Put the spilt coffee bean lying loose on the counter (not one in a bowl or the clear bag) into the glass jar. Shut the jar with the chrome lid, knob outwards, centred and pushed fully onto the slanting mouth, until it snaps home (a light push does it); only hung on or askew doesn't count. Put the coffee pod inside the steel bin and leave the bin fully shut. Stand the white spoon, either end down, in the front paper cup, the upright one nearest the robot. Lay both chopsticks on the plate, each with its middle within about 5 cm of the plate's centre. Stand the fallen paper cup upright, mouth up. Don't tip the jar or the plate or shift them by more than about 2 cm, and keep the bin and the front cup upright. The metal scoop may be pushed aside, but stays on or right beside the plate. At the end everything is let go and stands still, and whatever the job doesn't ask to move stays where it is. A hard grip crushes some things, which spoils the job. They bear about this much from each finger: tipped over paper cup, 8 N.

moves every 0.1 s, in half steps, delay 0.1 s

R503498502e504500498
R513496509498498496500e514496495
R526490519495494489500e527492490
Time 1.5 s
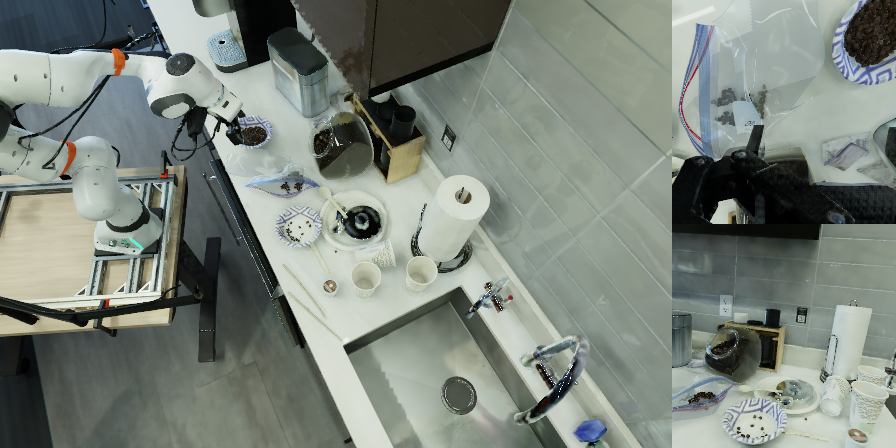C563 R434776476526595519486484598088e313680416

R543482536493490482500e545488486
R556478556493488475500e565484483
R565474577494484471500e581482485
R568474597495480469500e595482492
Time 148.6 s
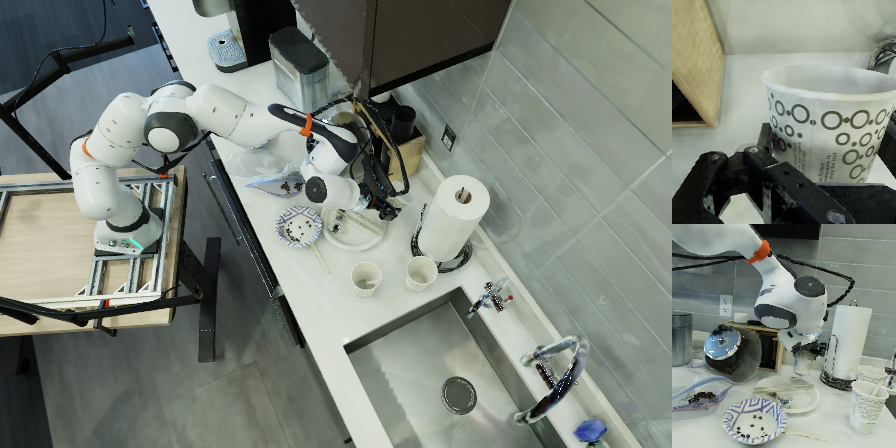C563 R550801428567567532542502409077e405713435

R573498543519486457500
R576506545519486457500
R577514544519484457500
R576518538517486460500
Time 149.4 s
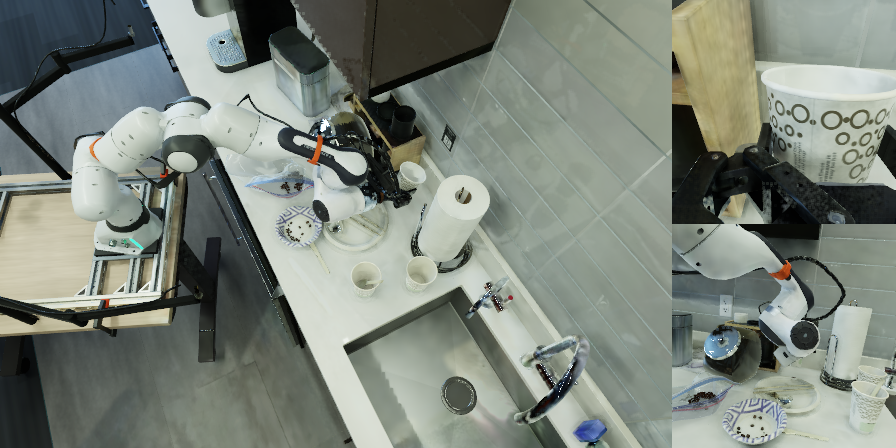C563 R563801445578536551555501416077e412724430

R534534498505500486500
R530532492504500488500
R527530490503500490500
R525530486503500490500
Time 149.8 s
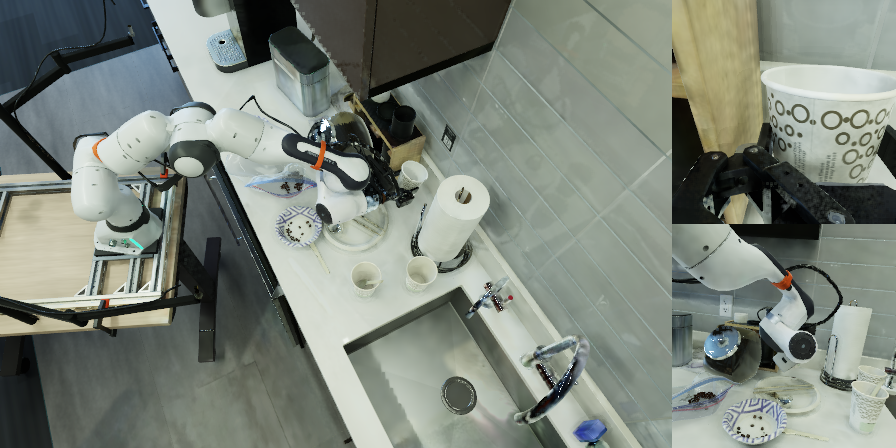C563 R565804448578532553556500417077e414728430

R522524484501502491500
R520526483503502492500
R519528481503502492500
R519526481503502492500
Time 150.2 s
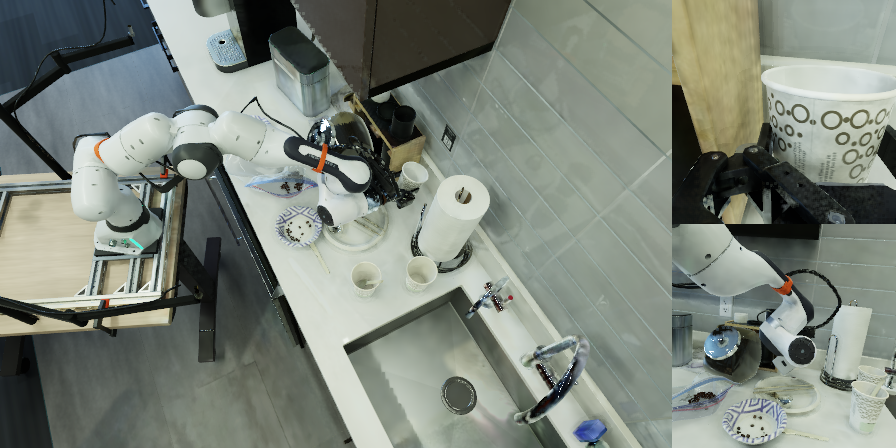C563 R566806449579531554556500417077e415731430

R518522479503502492500
R518518479502502494500
R517514480500502493500
R515512479500502493500
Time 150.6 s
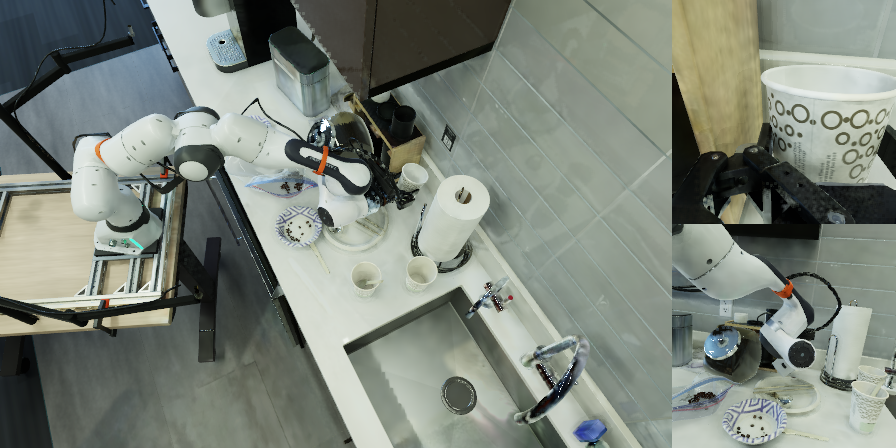C563 R566808449579531554556500417077e415732430

R514512481502502494500
R513514482
R509512487
R508506493
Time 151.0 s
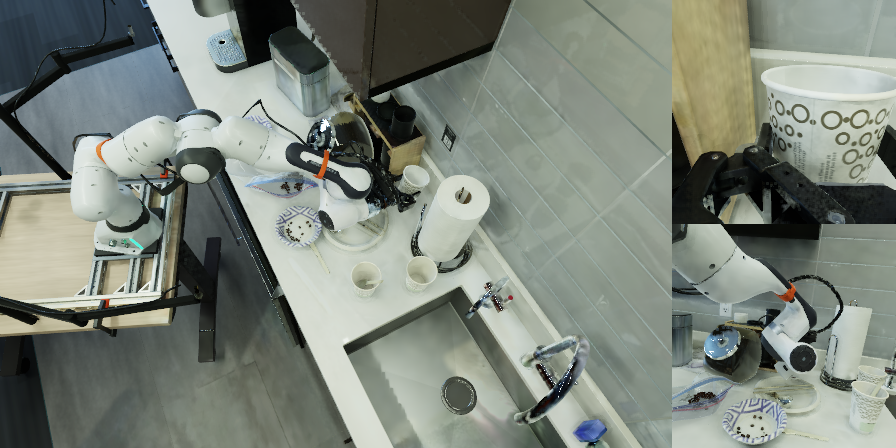C563 R567809447580529553556500417077e416734429

hold
hold
hold
R496498502
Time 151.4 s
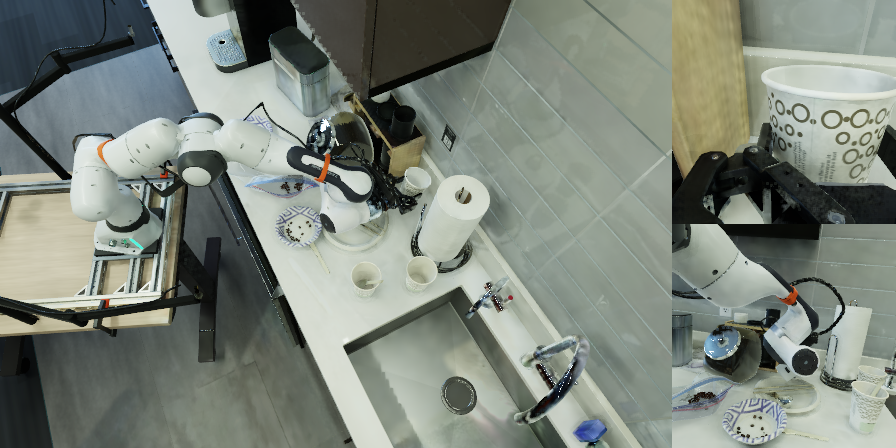C563 R569810446580527553556499417077e417736429

R496500502
R495500504
R496500502
R494500501
R496502499
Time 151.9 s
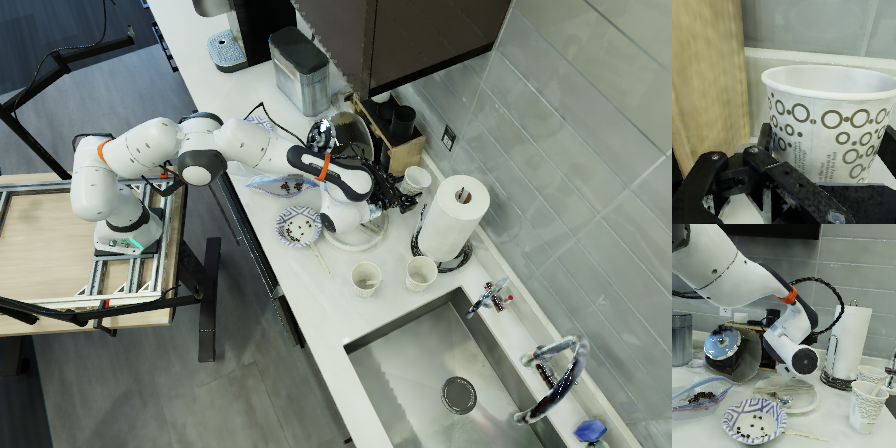C563 R569809446580527554556499417077e416736429

R497502498
R495502496
R497502498500502503512
R496500499499500502512
R497498500500500500509
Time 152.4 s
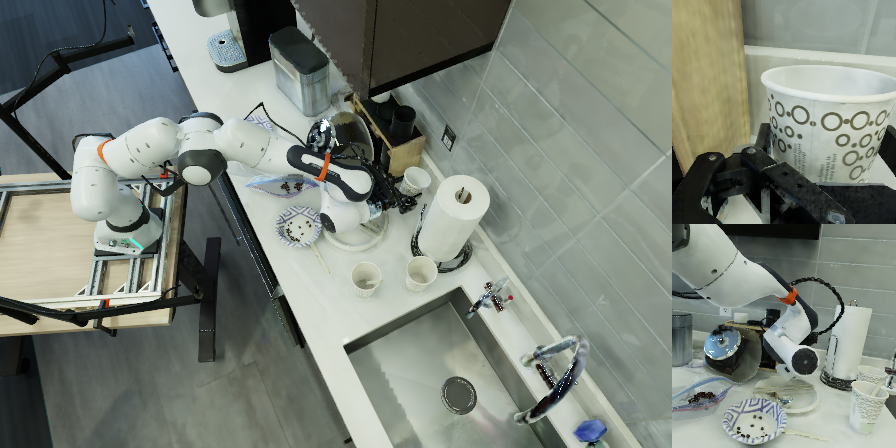C563 R568810446580528553556499417084e416736429

hold
hold
R497496500
R497496500
hold
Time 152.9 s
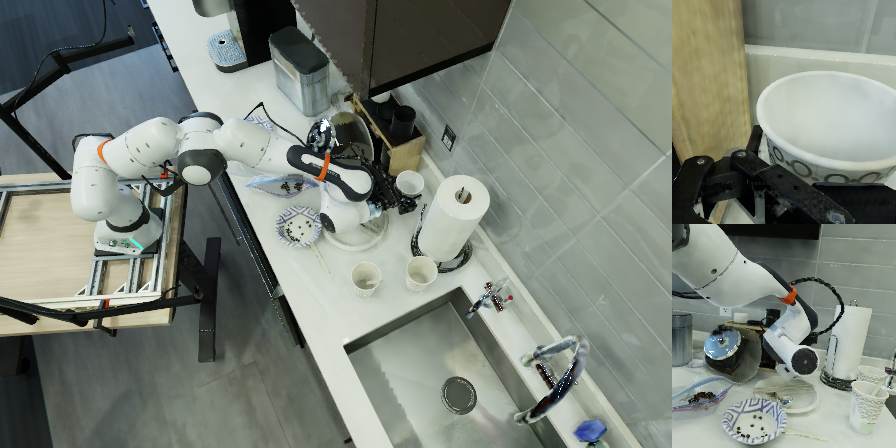C563 R568810446580528553556499417088e416736429

hold
hold
R490498493
R481494486
